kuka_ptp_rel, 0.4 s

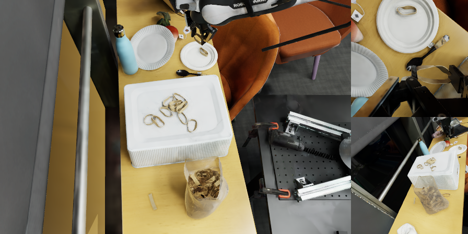R joints -36 35 4 -86 -5 123 -75, 596 -396 208, -1 -5 -100, -72 70 -3, 50. Camera 656 355 1009, 2 -45 -89, -100 -4 0

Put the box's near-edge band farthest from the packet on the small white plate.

PTP_REL {A1 -1.80, A2 5.57, A3 -0.24, A4 4.73, A5 -0.41, A6 0.94, A7 -2.76}
GRIP(9.2)
